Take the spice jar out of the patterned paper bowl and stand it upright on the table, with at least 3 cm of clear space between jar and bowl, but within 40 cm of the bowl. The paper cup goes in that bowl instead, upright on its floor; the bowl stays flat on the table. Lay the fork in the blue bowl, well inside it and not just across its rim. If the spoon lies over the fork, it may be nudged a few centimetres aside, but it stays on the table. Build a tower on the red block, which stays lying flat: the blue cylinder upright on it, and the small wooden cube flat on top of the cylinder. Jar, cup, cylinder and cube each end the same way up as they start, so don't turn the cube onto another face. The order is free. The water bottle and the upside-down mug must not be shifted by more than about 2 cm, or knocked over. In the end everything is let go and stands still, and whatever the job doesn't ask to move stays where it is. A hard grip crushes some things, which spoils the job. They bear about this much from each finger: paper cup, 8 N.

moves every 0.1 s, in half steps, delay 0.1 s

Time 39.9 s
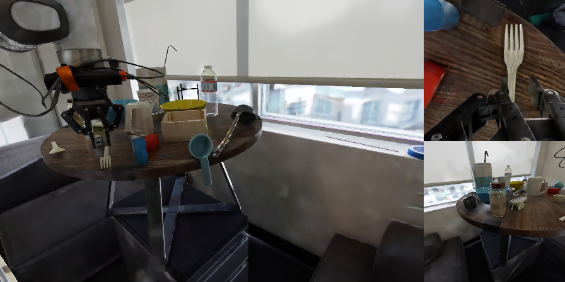C522 R427554381500600500408500461030e350455296

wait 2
R497498503
R497498503
R497498503
R497498503
R497510503
R499520504
R497534501
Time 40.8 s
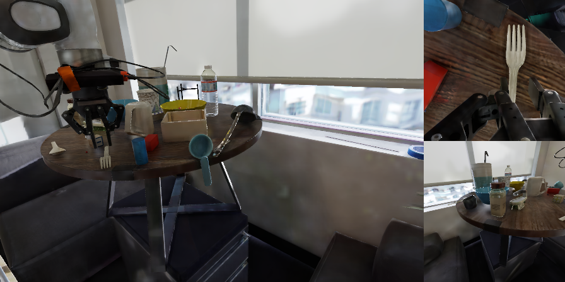C522 R428554381501600500408501460030e350455296

R497548501499502502500
R496548499
R498544499
R498532499
R498522499
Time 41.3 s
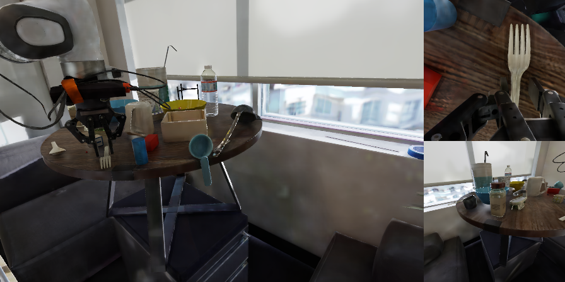C522 R427561381500600500408500460030e351454298

R498514499500502500469
R498508499500502500469
R499508497500502500472
R499506497500502500481
R499506497500502500488
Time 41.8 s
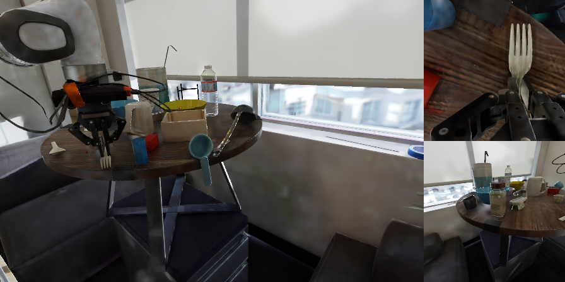C522 R428562382500600500408500460012e352454298

R499506497500502500488
R499506497500502500488
R497506497
R496506499
R496506499
R496506499
R496496499
R496486499
R496456499
R496426499
R497398497
R496378499
R494390500
R491410501
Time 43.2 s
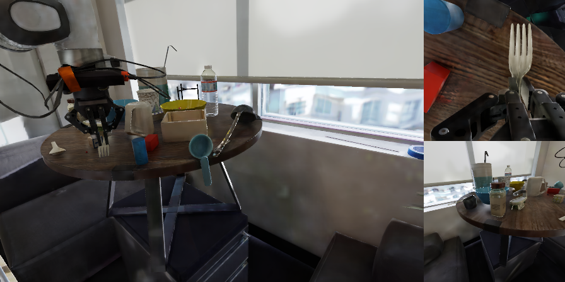C522 R429552381501600502408501461012e350455295

R489440502
R489460502
R488470504494500504490
R488474504494500504490
R490478505
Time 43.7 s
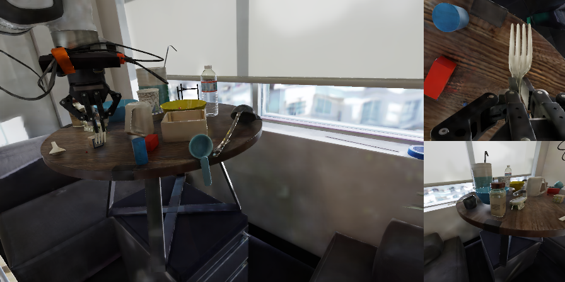C522 R428544381501600501408501460012e348457293

R494486504
R499494502
hold
R502504501
R502504501
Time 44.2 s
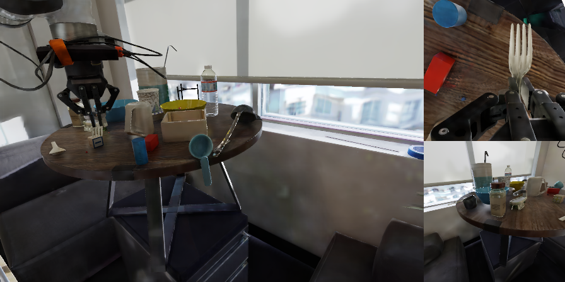C522 R427542381500600500408500461012e348456293

hold
hold
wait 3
R497494508503502499490
R494490517503504499490
R487476540504508499490
